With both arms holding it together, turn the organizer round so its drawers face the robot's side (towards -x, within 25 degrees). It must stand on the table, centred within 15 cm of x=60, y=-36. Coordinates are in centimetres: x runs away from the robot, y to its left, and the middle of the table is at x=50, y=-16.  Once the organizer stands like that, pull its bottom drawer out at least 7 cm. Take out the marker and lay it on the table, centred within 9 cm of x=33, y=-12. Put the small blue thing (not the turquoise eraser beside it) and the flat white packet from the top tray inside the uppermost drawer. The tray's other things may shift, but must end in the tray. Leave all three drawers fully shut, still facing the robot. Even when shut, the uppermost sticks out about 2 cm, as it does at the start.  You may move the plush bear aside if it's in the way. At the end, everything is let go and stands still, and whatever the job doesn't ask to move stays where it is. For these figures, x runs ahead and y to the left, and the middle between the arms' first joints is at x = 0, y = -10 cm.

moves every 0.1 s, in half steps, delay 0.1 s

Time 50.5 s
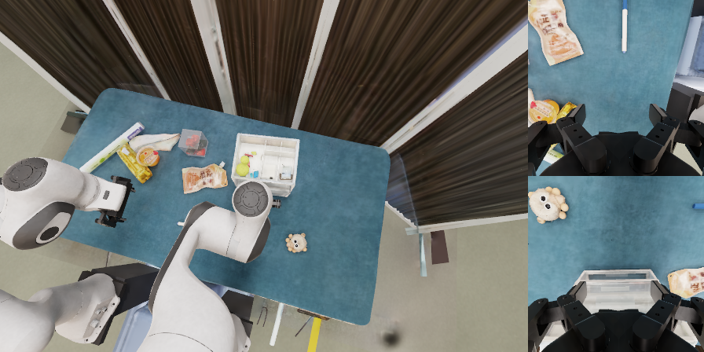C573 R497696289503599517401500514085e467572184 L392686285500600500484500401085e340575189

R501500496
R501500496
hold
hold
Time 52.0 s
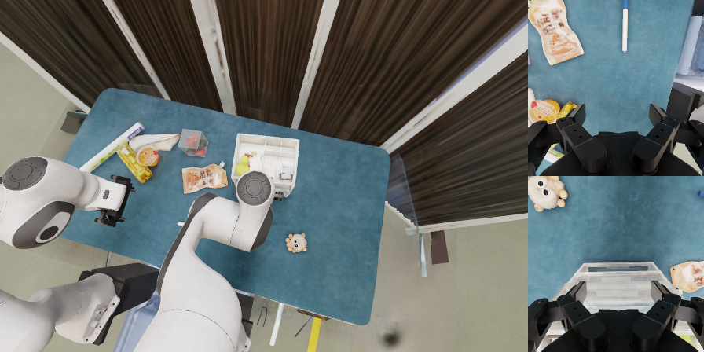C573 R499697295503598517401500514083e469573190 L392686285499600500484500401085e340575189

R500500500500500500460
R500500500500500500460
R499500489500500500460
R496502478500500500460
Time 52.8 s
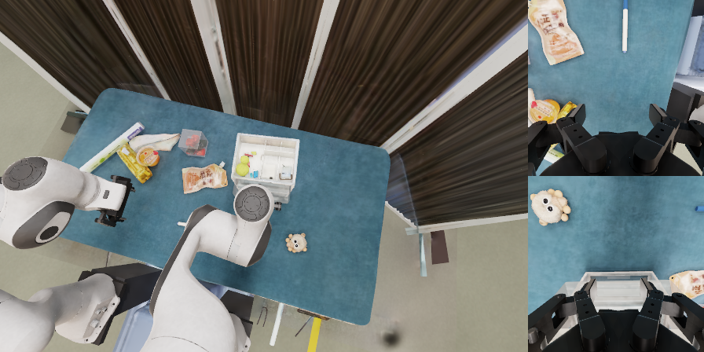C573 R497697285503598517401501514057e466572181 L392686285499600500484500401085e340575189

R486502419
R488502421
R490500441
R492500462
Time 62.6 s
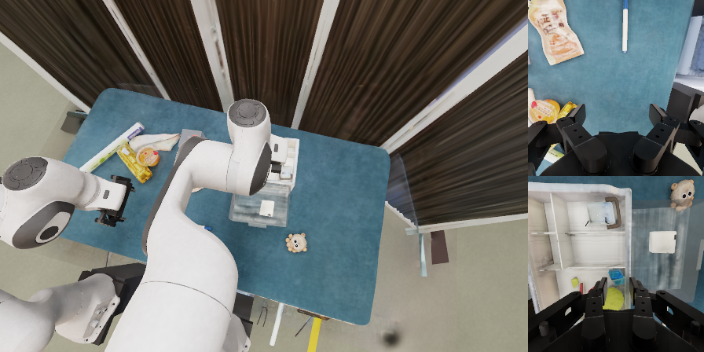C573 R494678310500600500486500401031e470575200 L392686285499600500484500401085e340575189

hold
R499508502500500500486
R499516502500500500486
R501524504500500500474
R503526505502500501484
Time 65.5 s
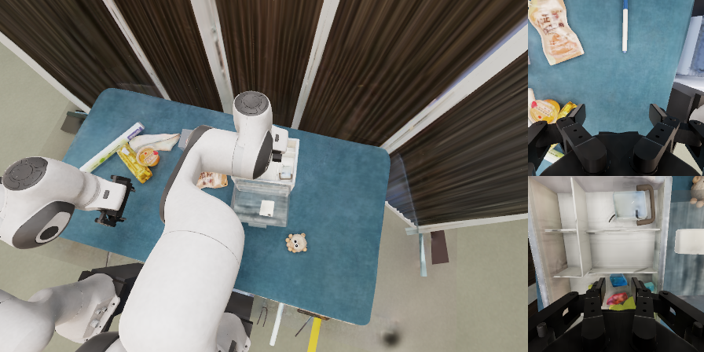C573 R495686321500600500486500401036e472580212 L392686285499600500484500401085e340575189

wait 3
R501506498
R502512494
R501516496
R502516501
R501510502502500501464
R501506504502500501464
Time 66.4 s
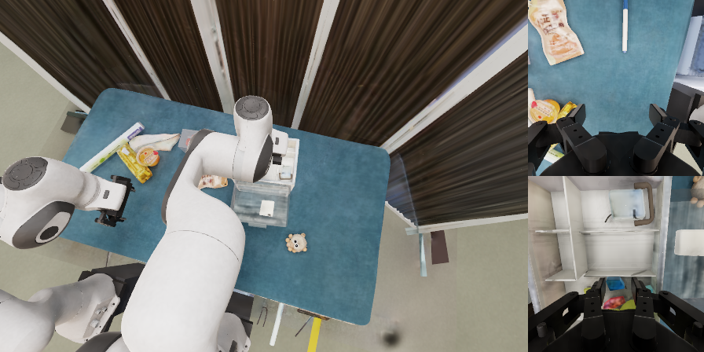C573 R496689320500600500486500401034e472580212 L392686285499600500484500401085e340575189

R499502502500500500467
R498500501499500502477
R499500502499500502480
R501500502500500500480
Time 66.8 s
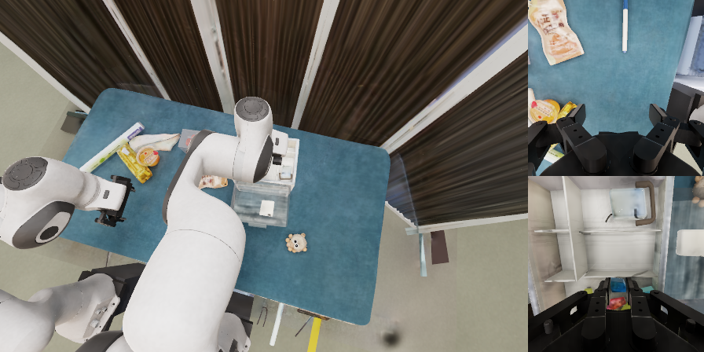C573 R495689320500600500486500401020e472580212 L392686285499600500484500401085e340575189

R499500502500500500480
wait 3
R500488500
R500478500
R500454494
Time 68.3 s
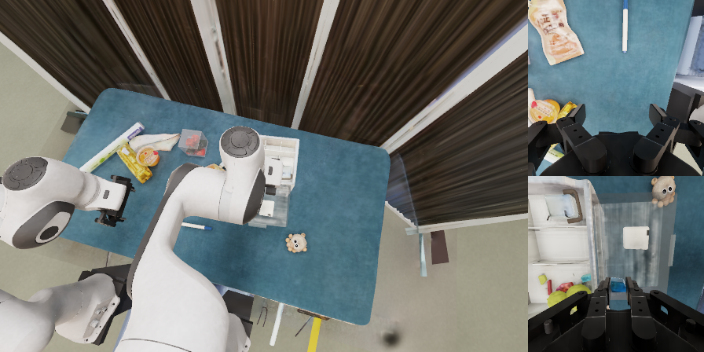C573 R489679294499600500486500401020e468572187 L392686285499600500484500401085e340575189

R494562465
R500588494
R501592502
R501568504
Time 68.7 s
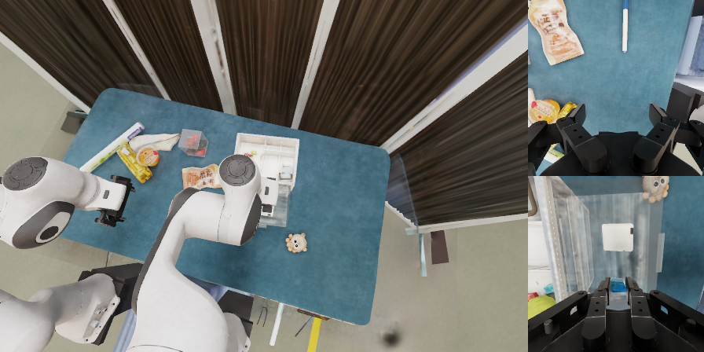C573 R488692287499600500486500401020e468572184 L392686285499600500484500401085e340575189

R500548500
R500526500
R500522500
R499514502500500500518
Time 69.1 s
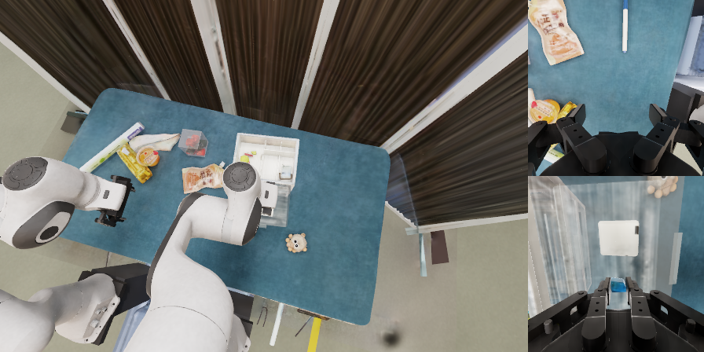C573 R488701287500600500486500401020e469573191 L392686285499600500484500401085e340575189

R499504502500500500518
R500498500500500500518
R499500498500500500511
hold
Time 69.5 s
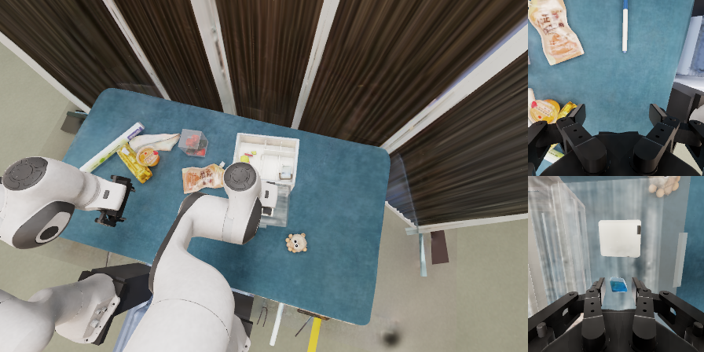C573 R488702287500600500486500401037e469573192 L392686285499600500484500401085e340575189

hold
hold
R501484498
R499470498
R495450488500500500492
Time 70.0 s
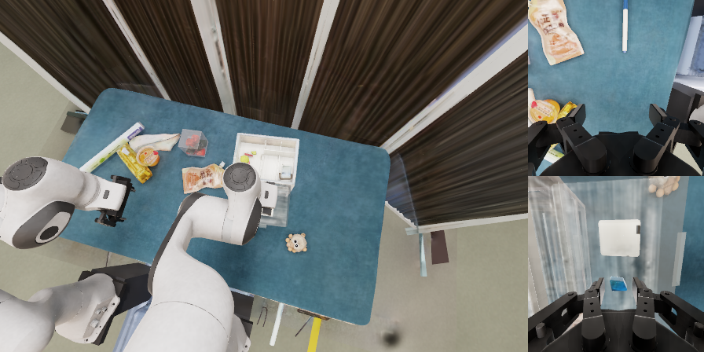C573 R488701287500600501486500401038e469573190 L392686285499600500484500401085e340575189

R491440481502500499492
R486446471502498499478
R482456463502498499484
R479472450504500499476
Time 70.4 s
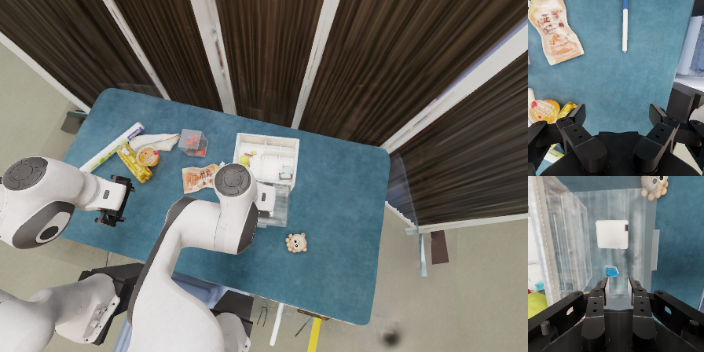C573 R486690283500600502487502401022e467572178 L392686285499600500484500401085e340575189

R478478439507500498486
R478498419509500498486
R478514412511500497492
R489548445511500497500
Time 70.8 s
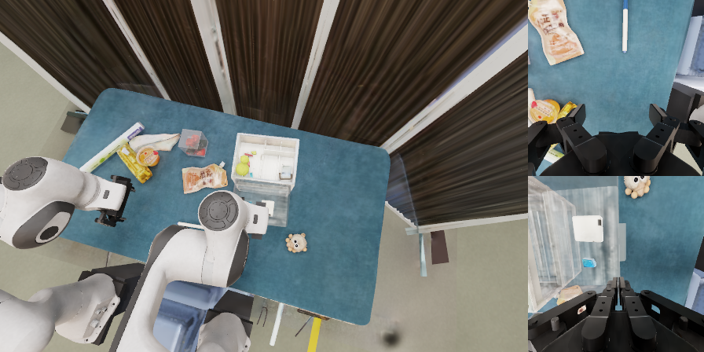C573 R481687270501600507486507401002e464573162 L392686285499600500484500401085e340575189

R495570480511500497500
R505554526509500498500
R507522546508500500500
R510494565508500500499
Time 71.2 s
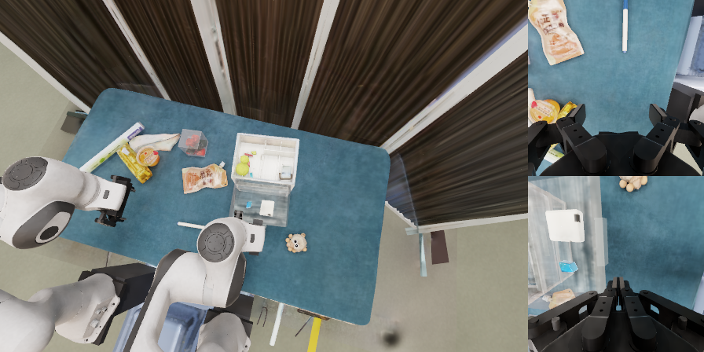C573 R480697267502599515486515402001e464573161 L392686285499600500484500401085e340575189

R510498572508500500499
R511506582509500498499
R511506584509500498499
R511502582509500498499
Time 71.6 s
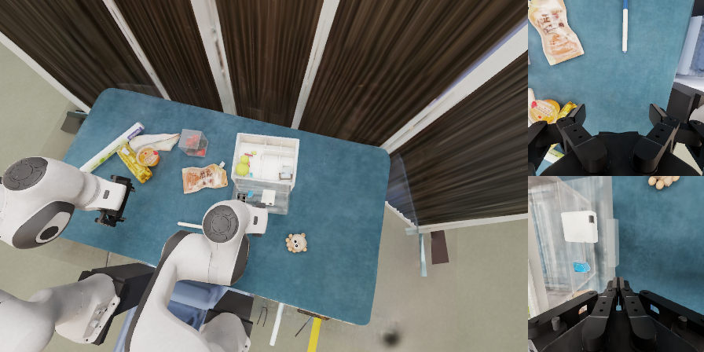C573 R483697282503598521486522403001e466572174 L392686285499600500484500401085e340575189

R512504581509500498499
R509504561
R506502543
R503500526
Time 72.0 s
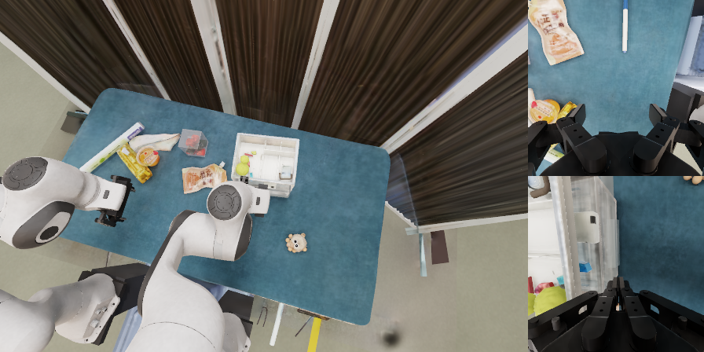C573 R485697296504596526486526405001e468572186 L392686285499600500484500401085e340575189

R502500521
R502502513
R502502507
R501502502
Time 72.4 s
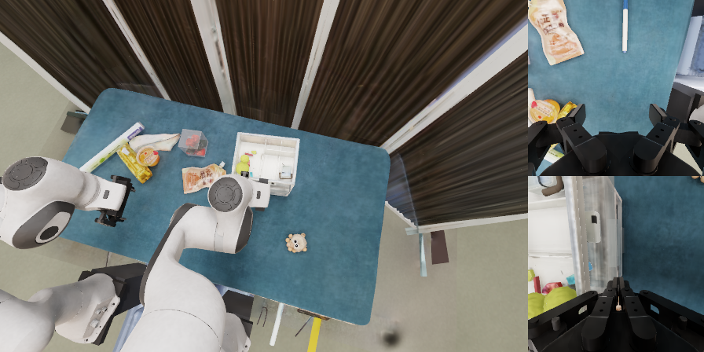C573 R485697299504596526486526404001e468572189 L392686285499600500484500401085e340575189

R501502502
R501502502
R501502502
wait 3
R500498492
R497494480
R496482457
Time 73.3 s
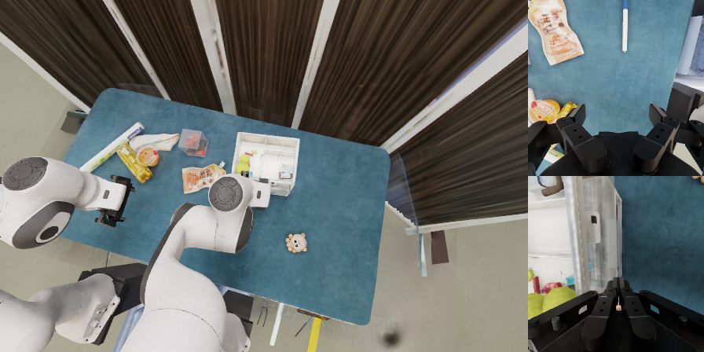C573 R485697299504597526486526404001e468572188 L392686285499600500484500401085e340575189

R493472440
R498464441494500500514
R507464454489500501514
R513462470487500502529
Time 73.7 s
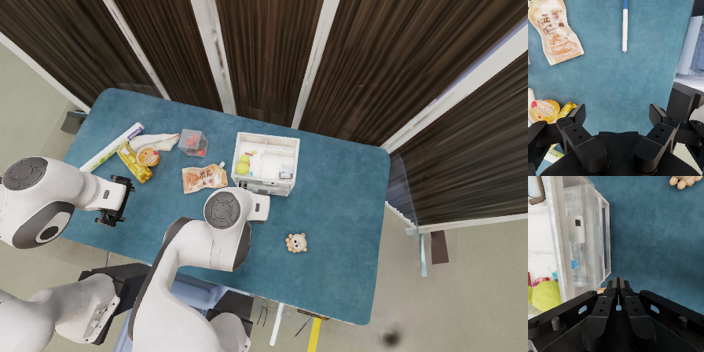C573 R484692289503597524486524404004e467572176 L392686285499600500484500401085e340575189

R513460470487500500525
R511462468487500500531
R511460470487500500522
R513462470487500502528
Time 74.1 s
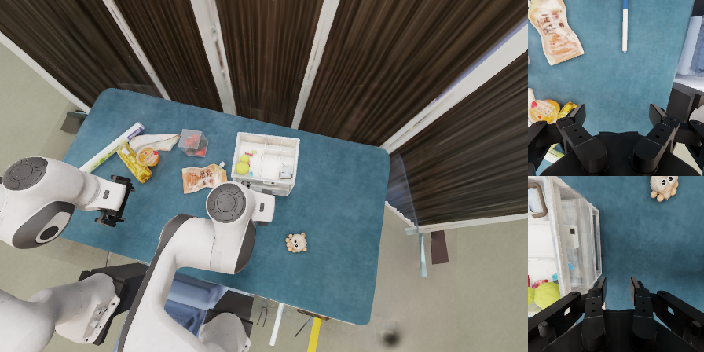C573 R487684283502599515486515402037e467572169 L392686285499600500484500401085e340575189

R513460468485500502519
R513460468485500500531
R513460468487500500525
R510468474489500501525
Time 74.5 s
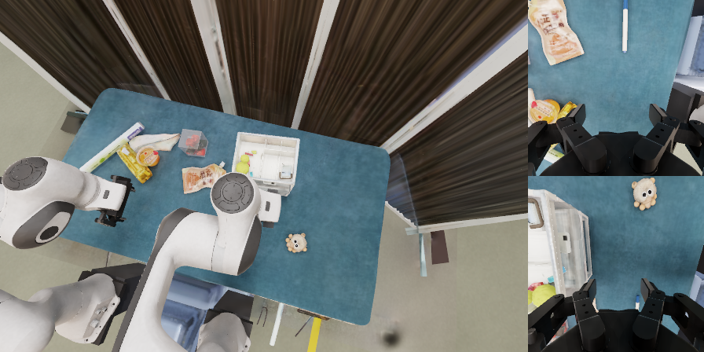C573 R489677278500600505486505401064e466572165 L392686285499600500484500401085e340575189

R509474478491500502516
R503486488496500501507
R502494494
R501500496
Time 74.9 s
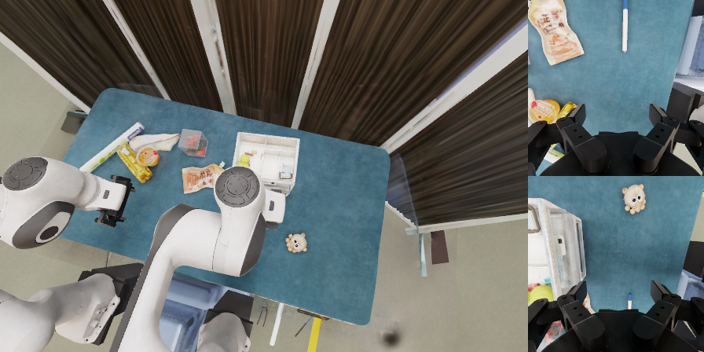C573 R490672275499600501486501401085e466573163 L392686285499600500484500401085e340575189

R501500496
hold
hold
hold
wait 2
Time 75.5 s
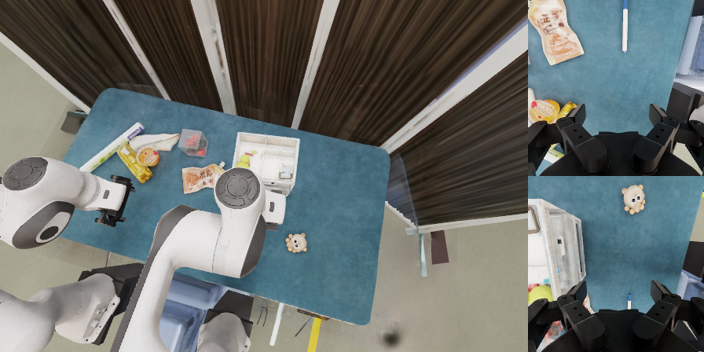C573 R490672274499600501486501401085e466573163 L392686285499600500484500401085e340575189

hold
hold
hold
hold
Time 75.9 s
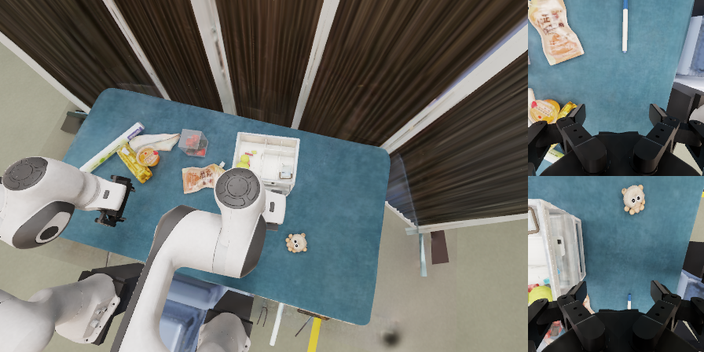C573 R490673274499600501486501401085e466573163 L392686285499600500484500401085e340575189

hold
hold
hold
hold
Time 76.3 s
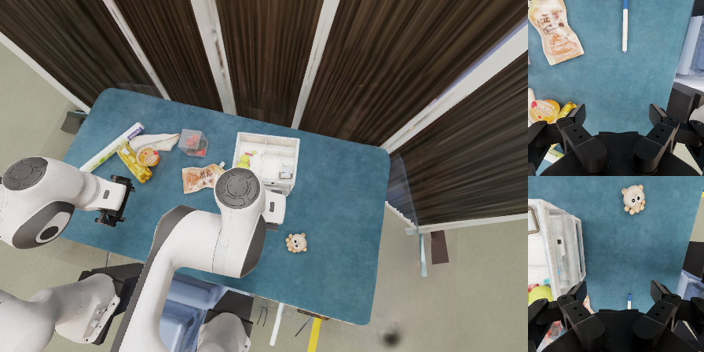C573 R490672274499600501486501401085e466573163 L392686285499600500484500401085e340575189

hold
hold
hold
hold
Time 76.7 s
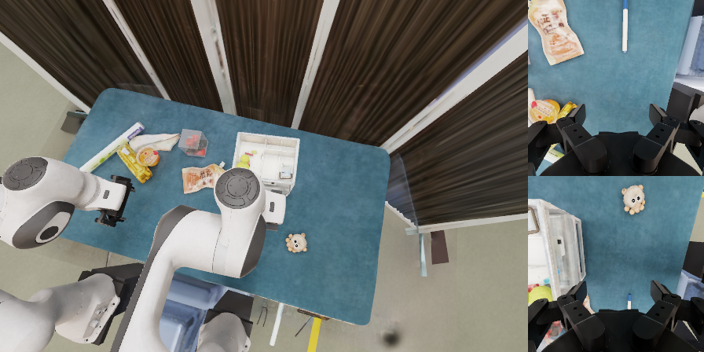C573 R490672274499600501486501401085e466573163 L392686285499600500484500401085e340575189

done
